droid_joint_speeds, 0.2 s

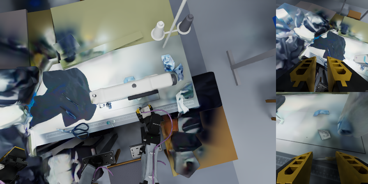R joints -25 64 16 1 -26 -24, 268 -204 48, 74 15 -66, 18 -98 -1, 50. L joints 42 79 116 -83 12 12, 240 333 401, 64 30 -70, 43 -90 0, 22. Camera 309 -182 952, 8 -2 -100, -24 -97 0

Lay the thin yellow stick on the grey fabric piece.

[0.50, -0.27, -0.07, -0.10, 0.19, 0.20, 0.91, 0.00, 0.00, 0.00, 0.00, 0.00, 0.00, 0.76]
